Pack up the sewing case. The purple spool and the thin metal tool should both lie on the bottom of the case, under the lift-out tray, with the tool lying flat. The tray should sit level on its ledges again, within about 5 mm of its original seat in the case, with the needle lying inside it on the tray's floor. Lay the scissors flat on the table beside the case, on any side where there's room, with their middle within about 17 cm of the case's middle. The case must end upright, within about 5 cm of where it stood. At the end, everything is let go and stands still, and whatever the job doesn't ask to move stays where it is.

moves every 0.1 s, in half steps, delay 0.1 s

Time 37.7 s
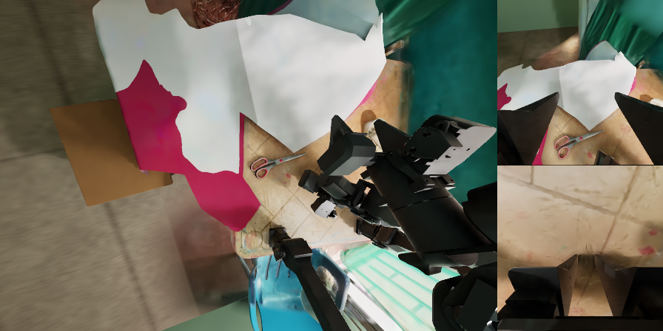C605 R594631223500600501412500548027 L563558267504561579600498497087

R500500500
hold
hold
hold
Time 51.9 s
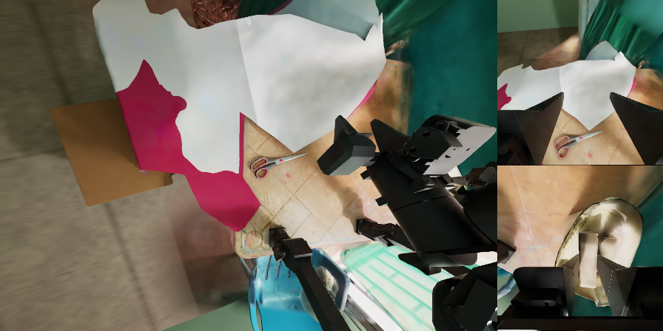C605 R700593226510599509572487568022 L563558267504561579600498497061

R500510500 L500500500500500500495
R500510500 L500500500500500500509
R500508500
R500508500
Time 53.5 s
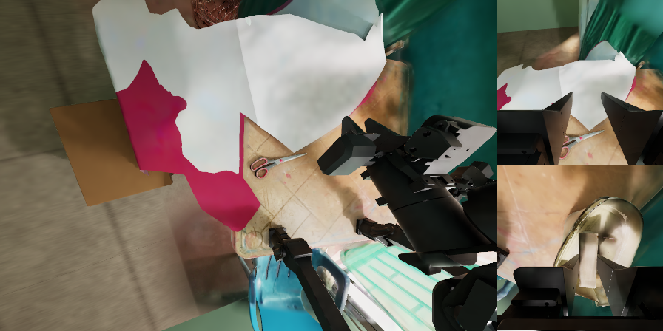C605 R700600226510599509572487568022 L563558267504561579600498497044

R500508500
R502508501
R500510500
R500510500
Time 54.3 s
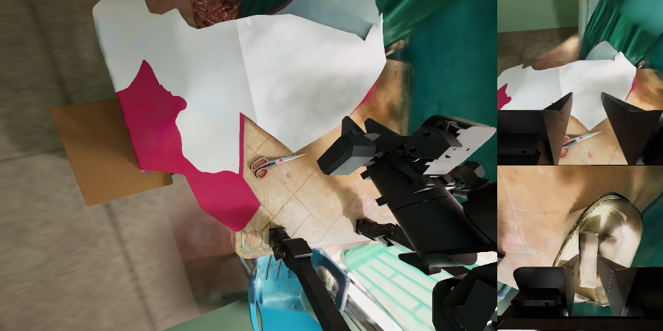C605 R700604226510599509572487568022 L563558267504561579600498497044

R500508500
R500508500
R502508501
R500508500
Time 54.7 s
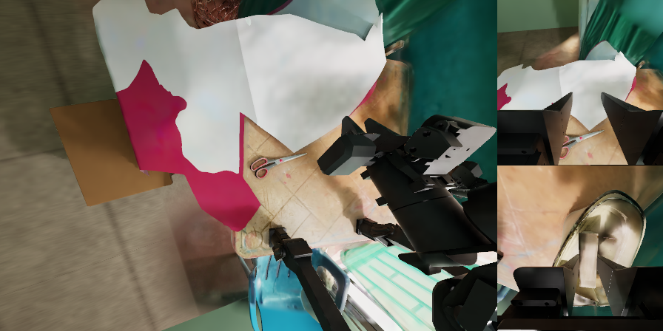C605 R700605226510599509572487568022 L563558267504561579600498497044

R500500500
hold
R500498500
hold
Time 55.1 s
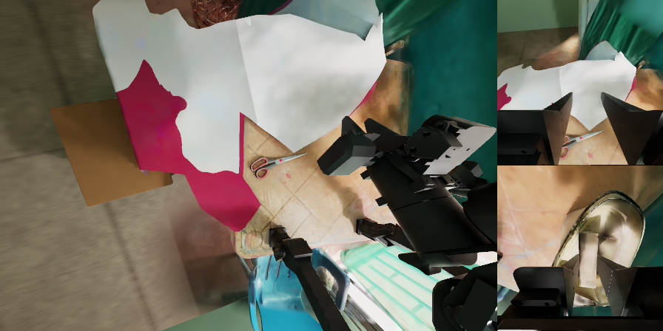C605 R701605226510599509572486568022 L563558267504561579600498497044

hold
R502500501501500498516
R502500501501500498516
R500500500500500500515
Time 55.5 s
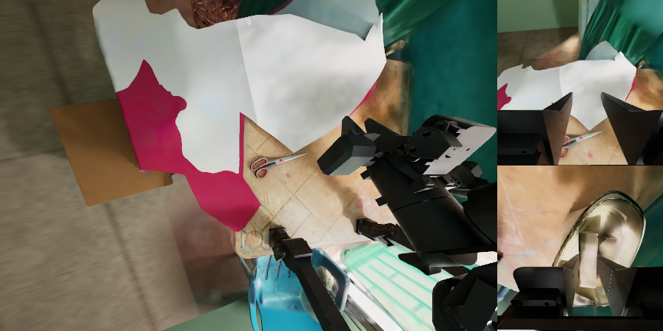C605 R700605226510599509572486568030 L563558267504561579600498497044

hold
hold
hold
hold
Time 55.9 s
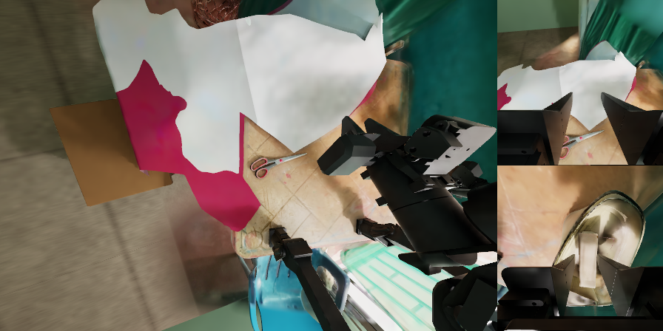C605 R700605226510599509572486568035 L563558267504561579600498497044

hold
R500488500
R500476500
R501454496
R500436493
R500432483506486495500
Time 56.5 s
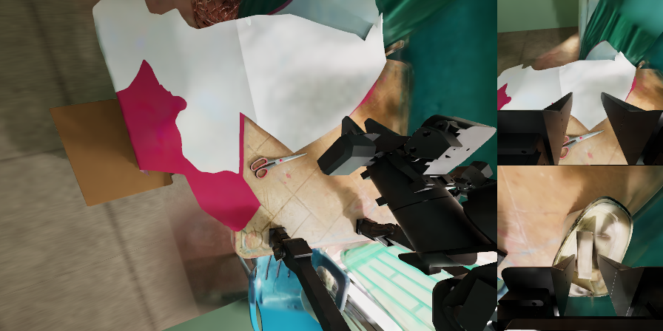C605 R701598226510599509572486568035 L563558267504561579600498497044

R500438476512472494500
R502442470513464492500
R502440467513466492500
R500440466513466492500
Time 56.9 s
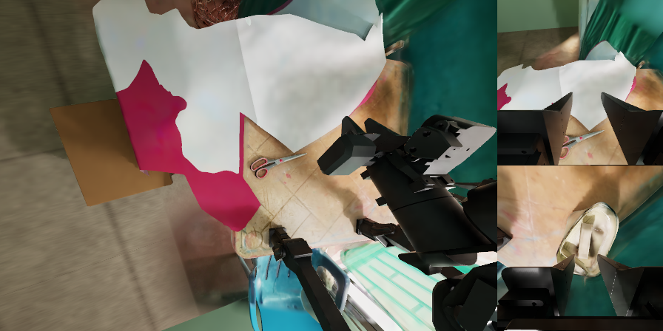C605 R701586221511598518558478578035 L563558267504561579600498497044

R502440467513466492500
R502440467514466490500
R502442467514466490500
R500464480506480495500
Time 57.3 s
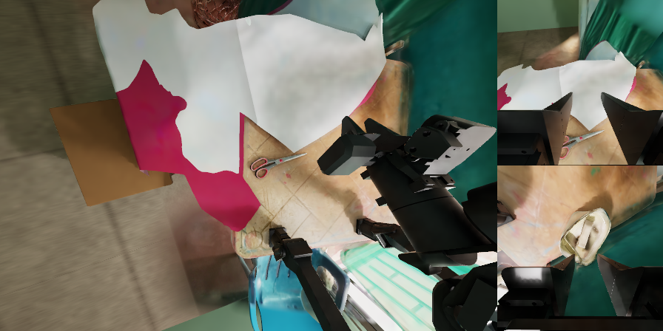C605 R701574214511595530537468587035 L563558267504561579600498497044

R500488493501492498500
hold
hold
hold
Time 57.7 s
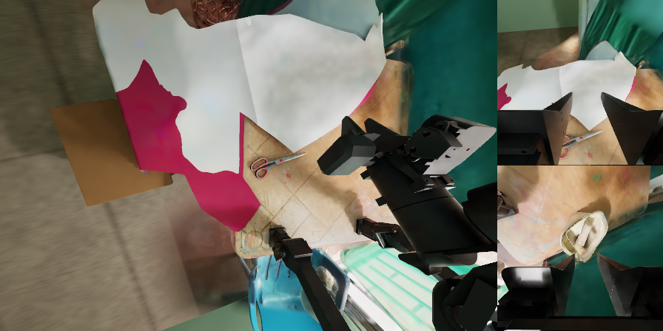C605 R701571212510594533532466588035 L563558267504561579600498497044

hold
L500504500
L499512502497504505500
L496524502493508510500
L494536501490514515500
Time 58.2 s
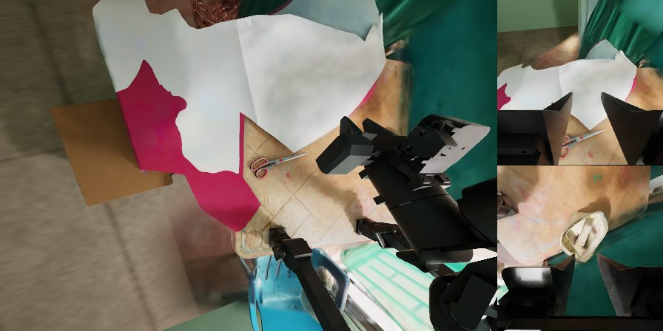C605 R701571212510594533532466588035 L563560267504563578600499496044

L494550501484518518500
L493558500482522519500
L491566499479526522500
L490574493478530521500
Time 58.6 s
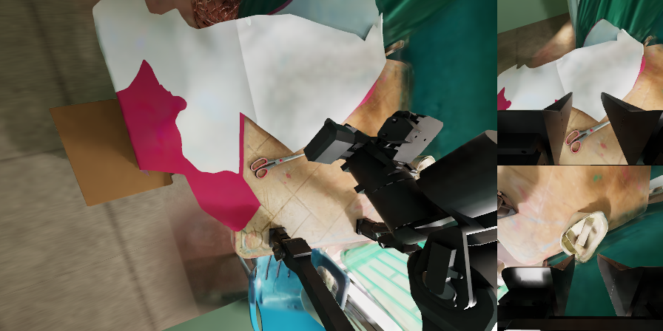C605 R701571212510594533531466588035 L562570267506571570598510482044

L493578490478534521500
L490582486476538520500
L490584483476540520500
L492582477477542515500
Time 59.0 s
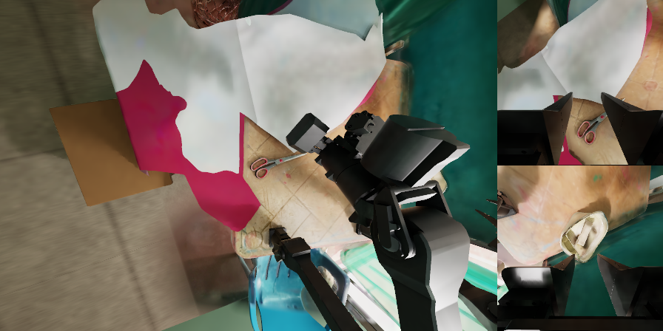C605 R701571212510594533531466588035 L560586265511583555588518456044

L493580473478544514500
L493578468479544509500
L493574465481544506500
L498568464482542502500
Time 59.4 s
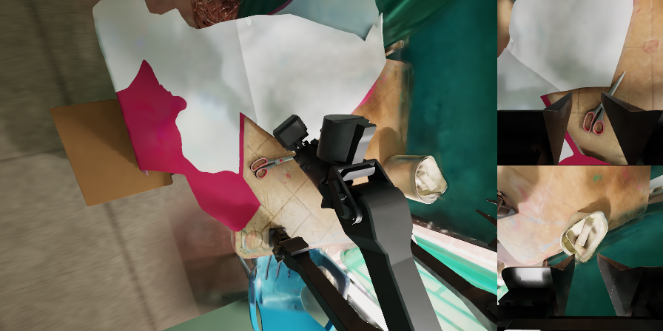C605 R701571212510594533531466588035 L559602259518591538569515430044

L500562463486542500500
L501556461487540498500
L501550464489536495500
L504542466492532494500
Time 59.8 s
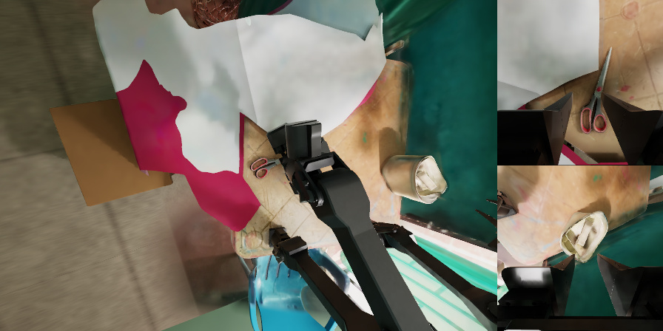C605 R701571212510594533531466588035 L559614251528593522546507412044

L503536468493528493500
L503530472495524494500
L504524478496520495500
L503516485498514496500
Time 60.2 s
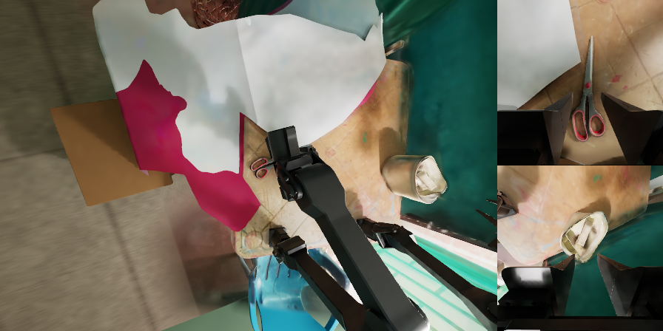C605 R701571212510594533531466588035 L559621245536593512530501405044

L503508490498508496500
L501502496
hold
hold
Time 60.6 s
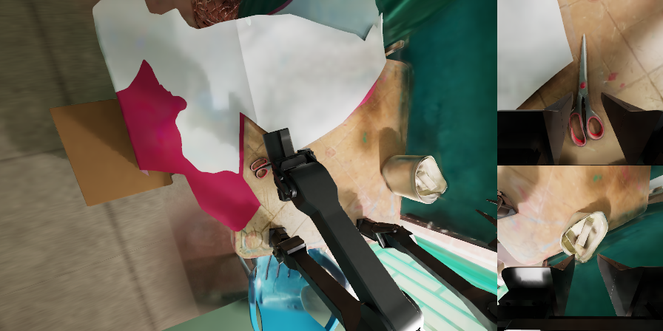C605 R701571212510594533531466588035 L560622244538592509525499403044

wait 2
L500504503
L501506506
L503506507
L500506507
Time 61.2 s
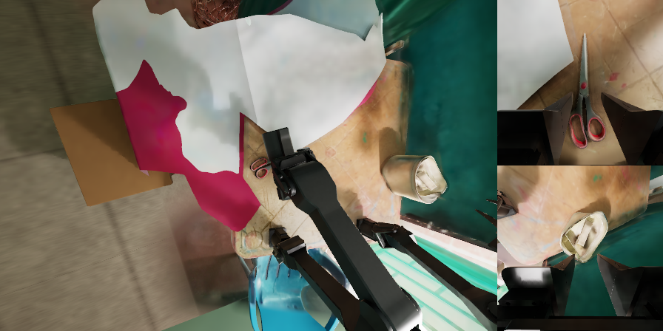C605 R701571212510594533531466588035 L560623244538592509525499403044

L501504506
L500506503
L499508502
L500510500
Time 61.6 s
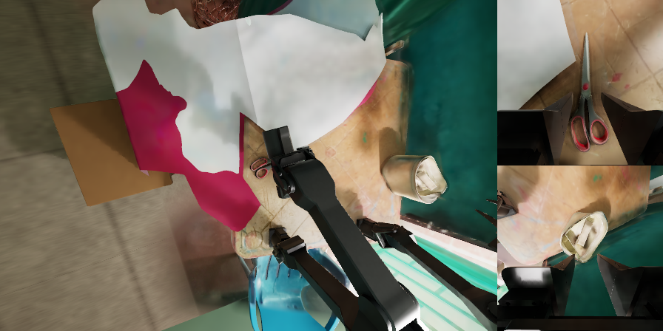C605 R701571212510594533531466588035 L560624245538592509525499403044

L500506500
L500506500
L499508502
L500510500
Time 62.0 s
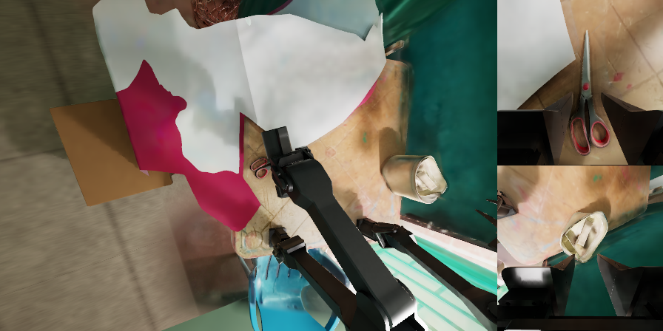C605 R701571212510594533531466588035 L560626245538592509525499403044

L500506500
L500506500
L499508502
L500510500
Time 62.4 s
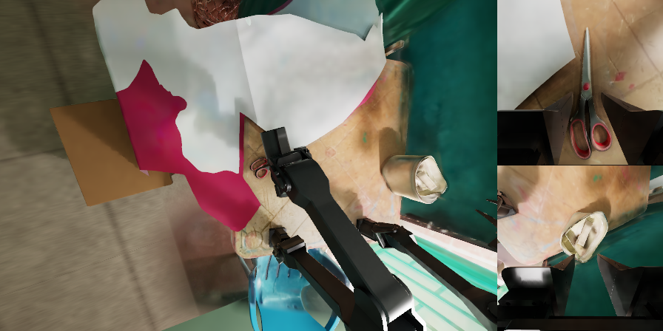C605 R701571212510594533531466588035 L560627245538592509525499403044

L500506500
L500506500
L500508500
L500506500
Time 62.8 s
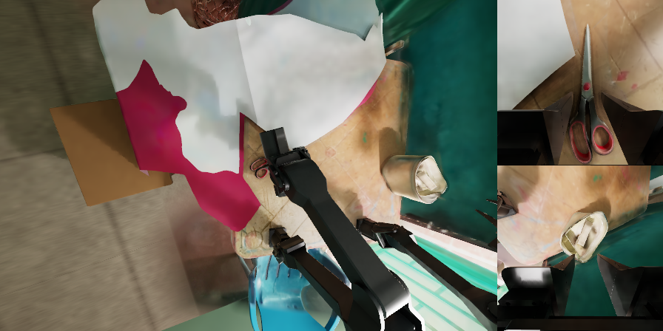C605 R701571212510594533531466588035 L560629245538592509525499403044

L500506500
L499506502
L500506500
L500506500
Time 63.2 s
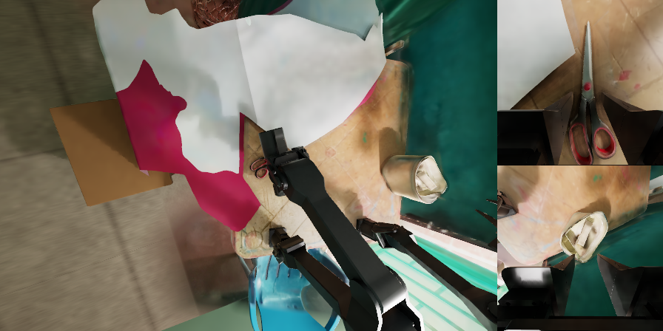C605 R701571212510594533531466588035 L560630245538592509525499403044

L500508500
L500506500
L500500500
hold
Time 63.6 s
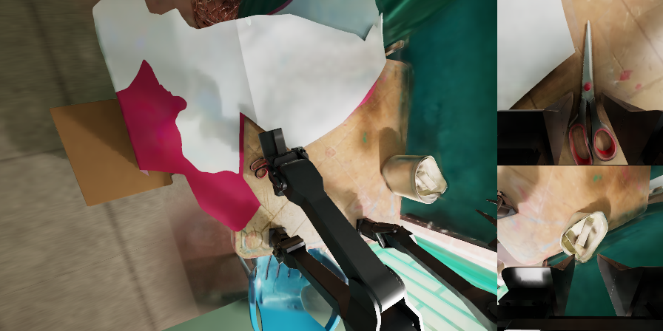C605 R701571212510594533531466588035 L560630245539592509525499403044

L500500500
hold
L500498500
L500496500
L500496500500500500460
L500498500500500500460
L499498502500500500471
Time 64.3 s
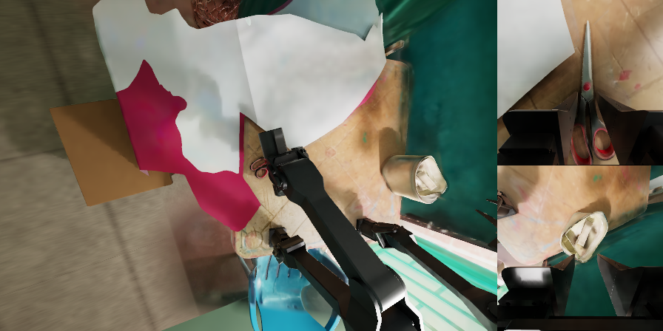C605 R701571212510594533531466588035 L560630245539592509525499403026

L500498500500500500478
L499498502502500501478
L499498502502500501478
L500488500
L501478498
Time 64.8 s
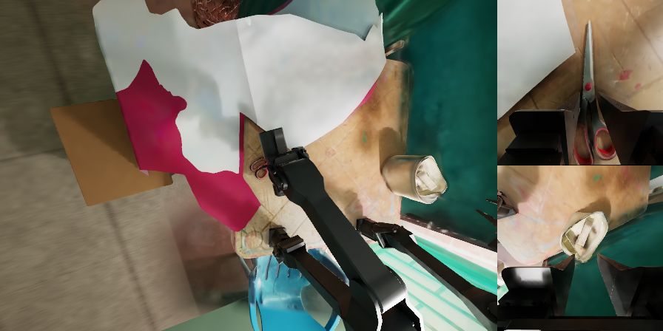C605 R701571212510594533531466588035 L560630245538592509525499403023

L500454500
L500436500
L513428509
L526430516
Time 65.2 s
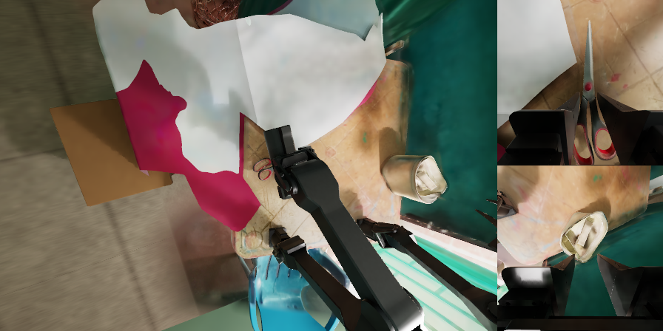C605 R701571212510594533531466588035 L560620245538592509525499403023

L546432528499498502490
L560434536497498505490
L569434542498498506490
L567434543498498506490
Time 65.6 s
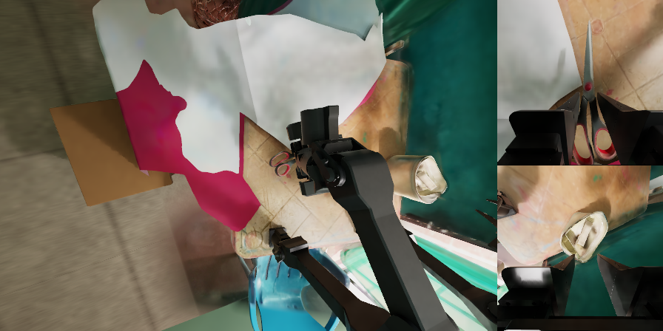C605 R701571212510594533531466588035 L570607251536593508525499403023

L566434542
L567434541498498506490
L540462524
L513488507
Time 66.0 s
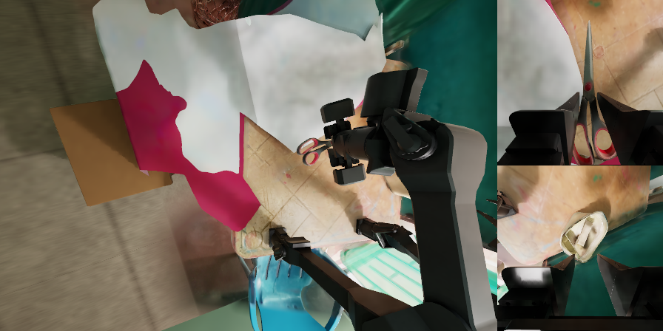C605 R701571212510594533531466588035 L583594259532594507526498404023

hold
hold
hold
L508504503
L529512511
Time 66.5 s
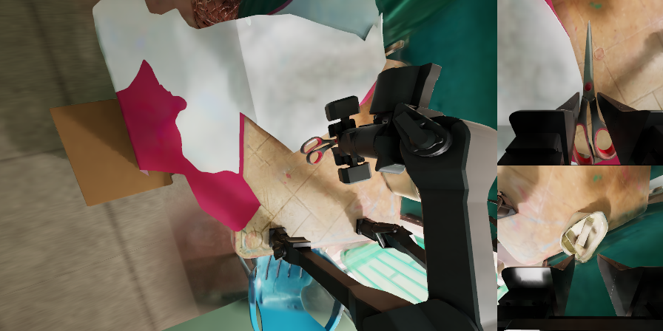C605 R701571212510594533531466588035 L583594260532595507527498404023

L556522521
L586532527502498501490
L616540527
L641548520502496501490
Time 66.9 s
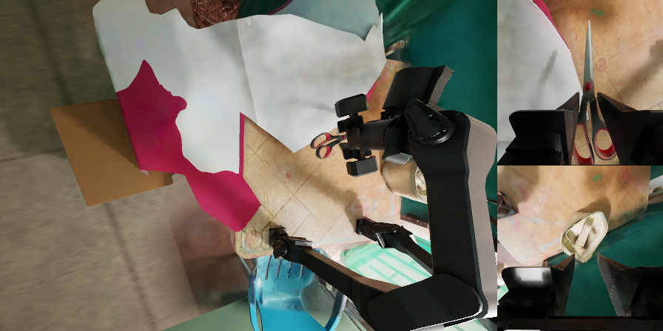C605 R701571212510594533531466588035 L597599264531595507527499404023

L662554508503494500490
L676558488504494498490
L680560469503496495490
L678558451503496492490
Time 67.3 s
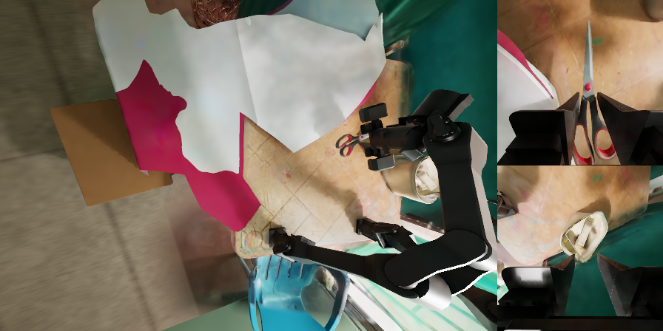C605 R701571212510594533531466588035 L629611264530595510529501404023

L664556436501494491490
L646550427500494490490
L619542430500496490490
L587530444500498493490
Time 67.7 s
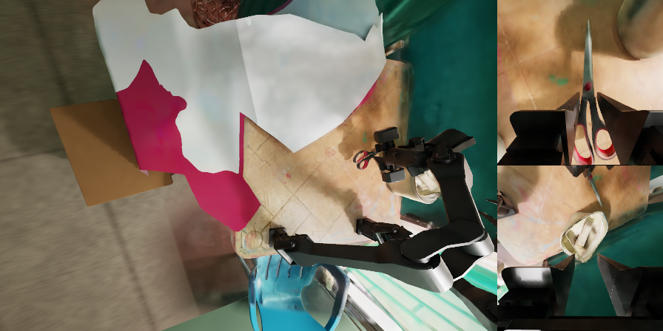C605 R701571212510594533531466588035 L661622251535593512532500405022

L550520465501498496490
L519506487
hold
hold
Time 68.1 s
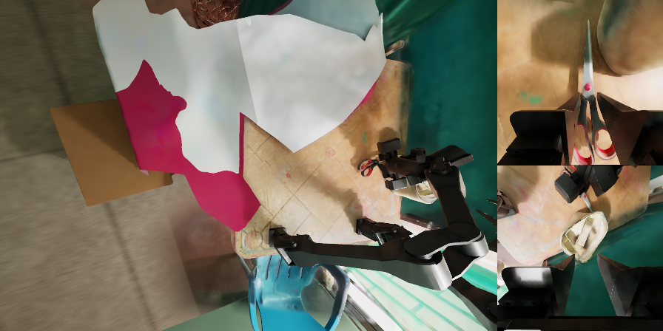C605 R701571212510594533531466588035 L670626244537592513533500406022

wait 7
L502504501
L500508503
L500508500
L500508500
L500508500
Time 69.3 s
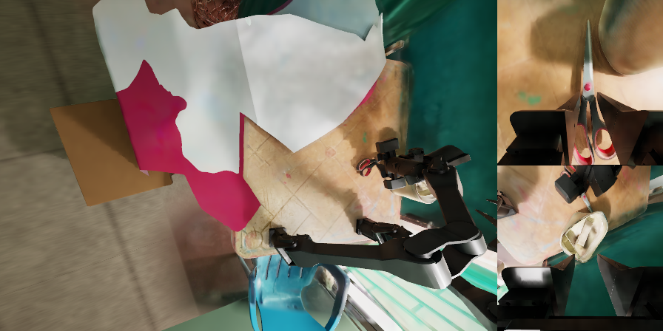C605 R701571212510594533531466588035 L670627245537592513533500406022

L500510500
L500510500
L500510500
L500508500
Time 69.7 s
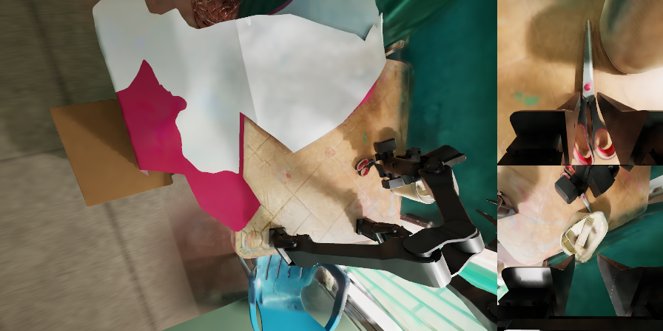C605 R701571212510594533531466588035 L670629245537592513533500406022

L500510500
L500508500
L500510500
L502508501
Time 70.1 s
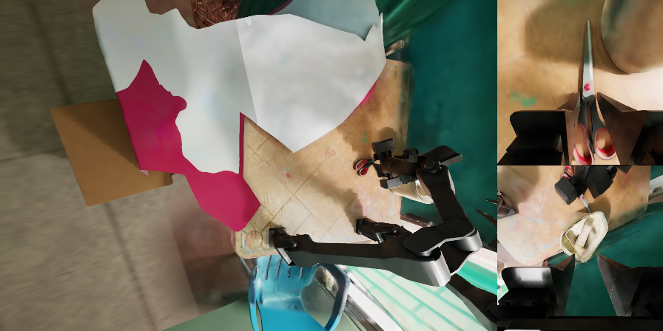C605 R701571212510594533531466588035 L670630245537592513533500406022

L500510500
L500500500
L500500500
hold
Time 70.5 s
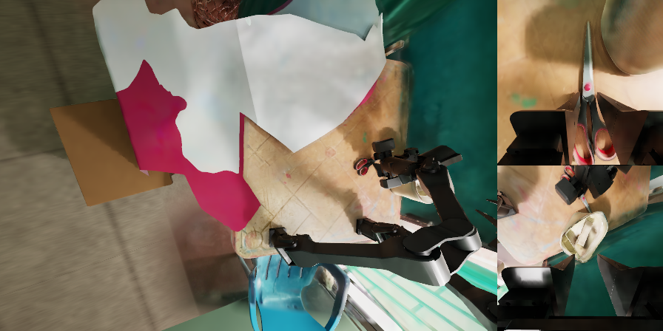C605 R701571212510594533531466588035 L670630245538592513533500406022

hold
L500502500501500498515
L500502500501500498515
L498502499500500500514
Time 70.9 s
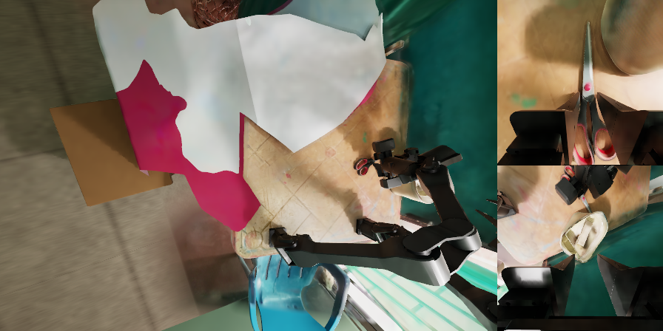C605 R701571212510594533531466588035 L670630245538591513533500406030

hold
hold
hold
hold
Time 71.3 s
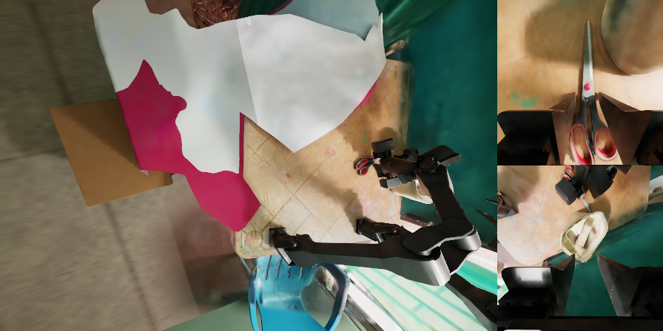C605 R701571212510594533531466588035 L670630245538592513533500406035

hold
L500492500
L500484500
L491464496
L482444494
L461438492
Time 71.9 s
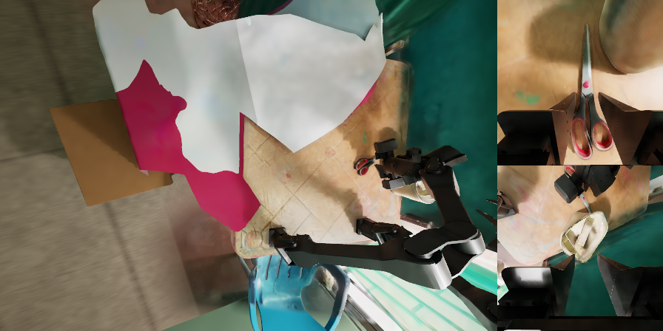C605 R701571212510594533531466588035 L669626244538592513534500406035

L447442492
L437442492
L435440491
L462462495
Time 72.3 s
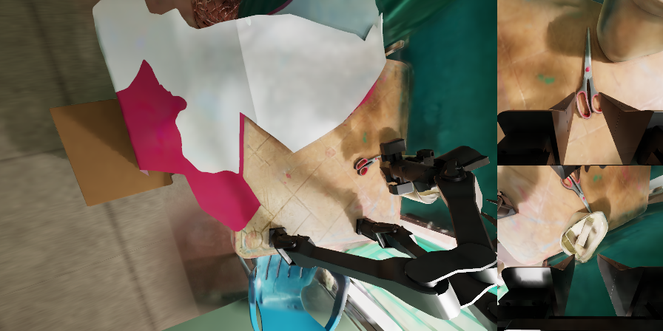C605 R701571212510594533531466588035 L658614243538592513534500406035

L487486498
hold
hold
hold
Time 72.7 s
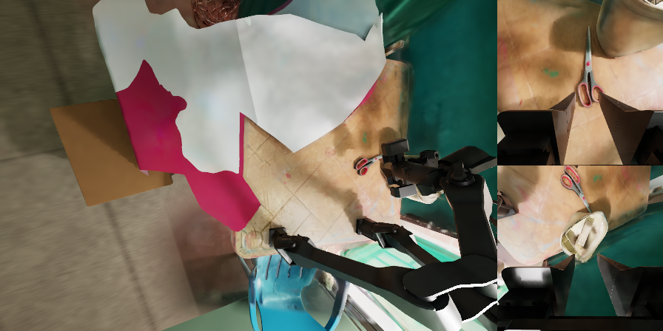C605 R701571212510594533531466588035 L655611242538592513534500406035

hold
hold
hold
hold
